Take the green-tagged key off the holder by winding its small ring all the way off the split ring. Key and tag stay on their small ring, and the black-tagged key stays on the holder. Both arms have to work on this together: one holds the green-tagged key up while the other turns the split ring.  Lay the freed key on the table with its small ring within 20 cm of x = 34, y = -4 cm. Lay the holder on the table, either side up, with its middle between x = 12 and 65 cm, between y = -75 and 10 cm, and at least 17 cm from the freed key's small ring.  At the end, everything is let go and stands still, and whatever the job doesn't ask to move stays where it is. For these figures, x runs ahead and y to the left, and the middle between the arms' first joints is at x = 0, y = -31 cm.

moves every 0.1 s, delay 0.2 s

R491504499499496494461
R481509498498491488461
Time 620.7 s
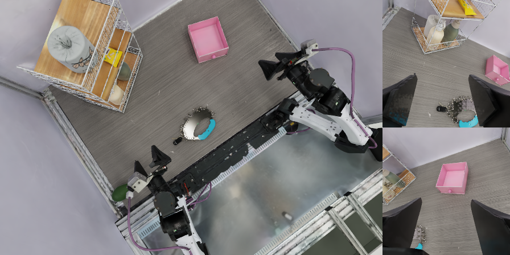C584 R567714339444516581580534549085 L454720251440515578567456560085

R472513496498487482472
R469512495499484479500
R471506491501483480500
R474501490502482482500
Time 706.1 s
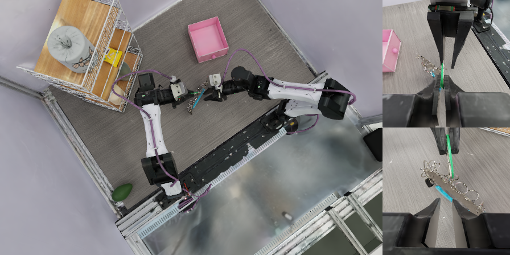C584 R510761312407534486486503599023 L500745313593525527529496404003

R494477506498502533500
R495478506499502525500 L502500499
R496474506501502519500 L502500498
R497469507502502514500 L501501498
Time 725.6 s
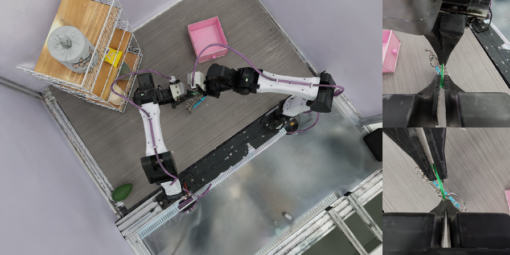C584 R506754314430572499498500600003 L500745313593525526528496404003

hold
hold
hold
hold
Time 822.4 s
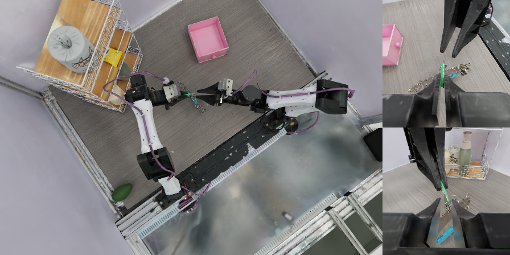C584 R502743312401497516516501599021 L493745312593527526528497404003

R508531503492512463500 L510488498
R508526503492512464500 L511487498
R508527502492512464500 L510485498503501499497
R510529502491512464500 L509483497504501499497
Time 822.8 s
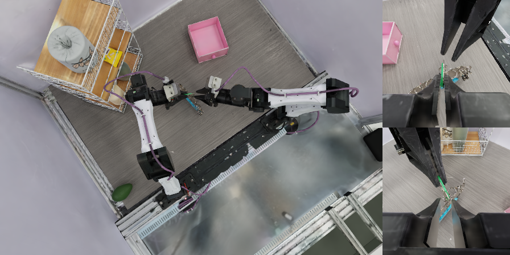C584 R501745312406525524526502597021 L493747312593527527529495404003

R513531500494509471500 L509482497504501499497
R515528501496507478500 L508481497504501500497
R514526500499505485500 L508482497504501500497
R509519500500503489500 L505485497503501499497
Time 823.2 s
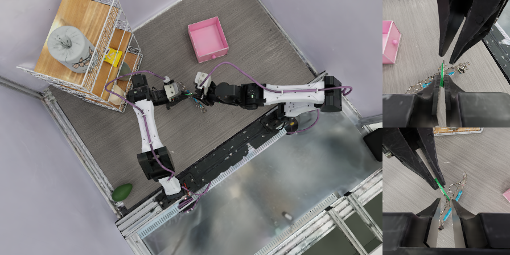C584 R500747313417548528534503594021 L494747312593527527529494405004

R504513500501502493500 L502492499
R502510500501502494500 L500498501
R501507500501502496500 L500500502
R500503501 L500500502
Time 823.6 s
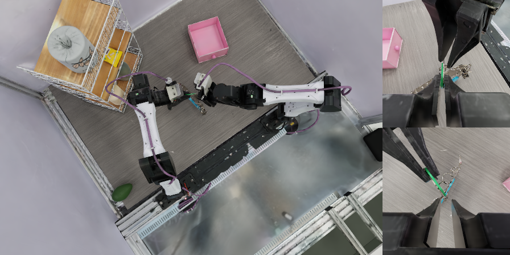C584 R503751313422555529536501593021 L496743311593527527528497404004

L500500502
R499498501 L500500502
L500500502
L500500502
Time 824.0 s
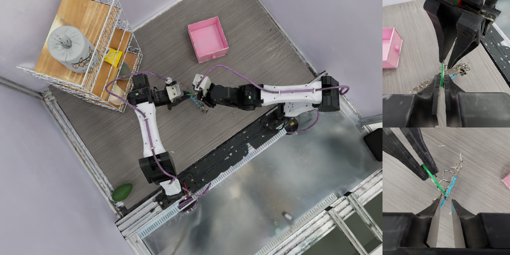C584 R503753313424558531537499593021 L496743311593527527528497404004

L500501502
L499502502
L499502501
hold
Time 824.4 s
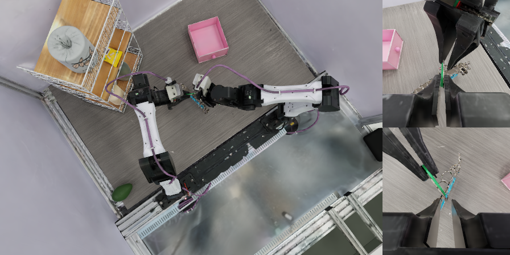C584 R503752313424557531538499593021 L496742311593526527528497404004

hold
hold
hold
hold
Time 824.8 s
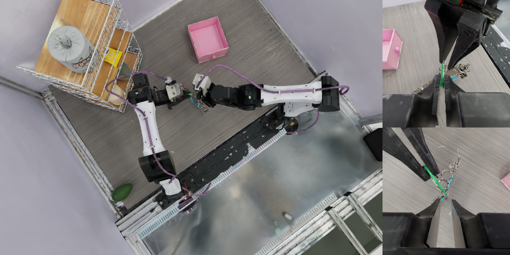C584 R503752313424557531538499593021 L496743312593525526528497404004

hold
hold
hold
hold
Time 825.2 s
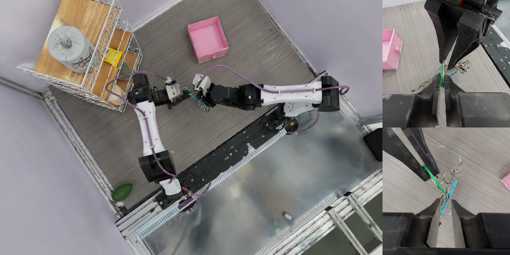C584 R503752313424557531538499593021 L496743312593525526528497404004

hold
hold
hold
hold
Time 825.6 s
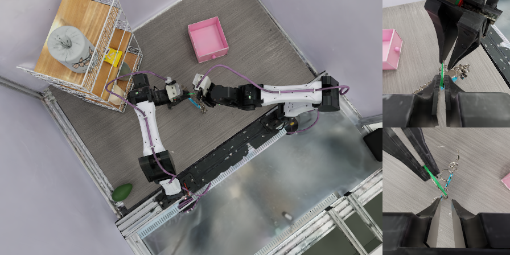C584 R503752313424557531538499593021 L496743312593525526528497404004

hold
hold
hold
hold
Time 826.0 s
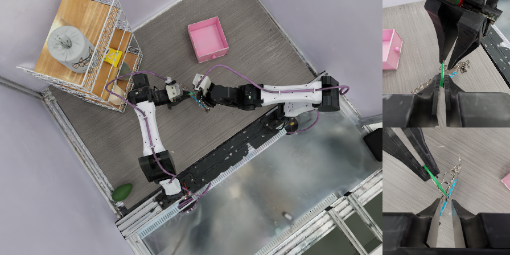C584 R503752313424557531538499593021 L496743312593525526528497404004

hold
hold
hold
hold
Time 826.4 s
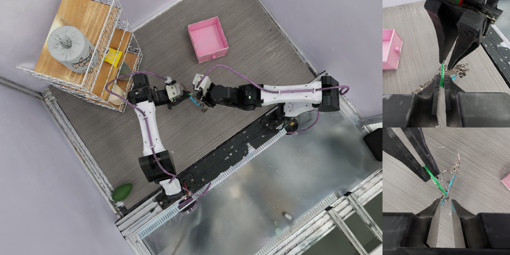C584 R503752313424557531538499593021 L496743312593525526528497404004

hold
hold
hold
hold
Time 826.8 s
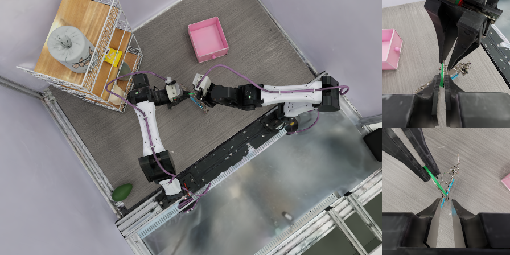C584 R503752313424557531538499593021 L496743312593525526528497404004

hold
hold
hold
hold
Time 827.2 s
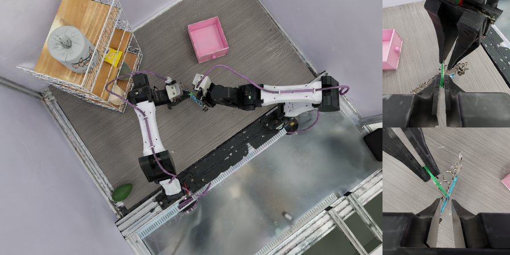C584 R503752313424557531538499593021 L496743312593525526528497404004

hold
hold
hold
hold
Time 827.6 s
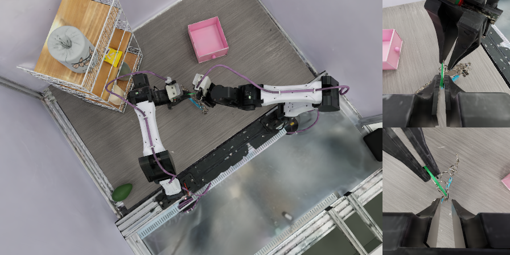C584 R503752313424557531538499593021 L496743312593525526528497404004

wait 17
R500502501
R500503501
R500503501500500500495
R500503501500500500495
R500503501
R501503501
R501504502
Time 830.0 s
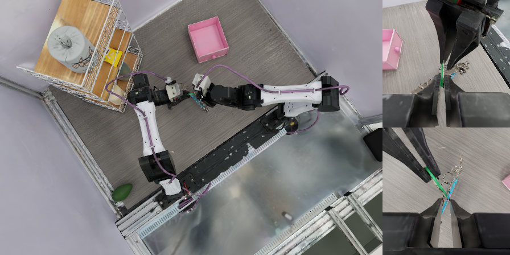C584 R502752313424557531537500593016 L496743312593525526528497404004

R501504501
R502504501500500499484
R502504502501500499484
R502504502501500498491
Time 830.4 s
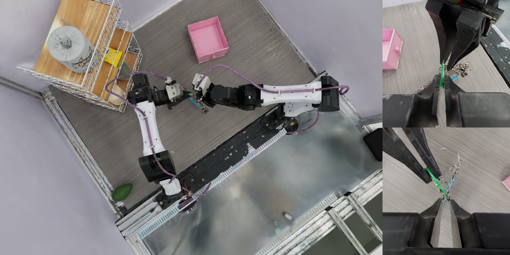C584 R502752312423556531537500593013 L496743312593525526528497404004

R503504504
R502501503
R502500503
R502500503
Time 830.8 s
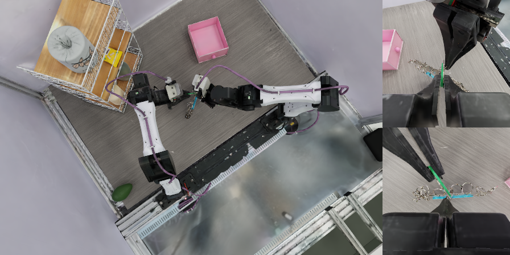C584 R502753312423557530536500593000 L496743312593525526528497404004

R502500503
R502500502
R502500502
R502500502
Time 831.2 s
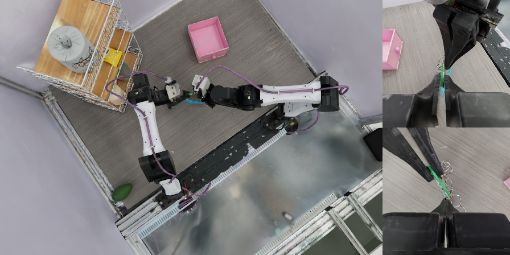C584 R502753312423557530536500593000 L496743312593525526528497404004

hold
hold
hold
R499498500
